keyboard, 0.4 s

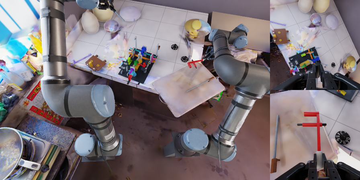R 558 950 780, -49 87 -11, -22 0 98, 17. L -139 477 755, 13 89 44, 70 -39 59, 13. Camera 1068, -2 89 47, 100 2 0

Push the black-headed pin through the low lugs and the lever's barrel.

R> x17 L> d18 r68 s82 i6 e2 x13
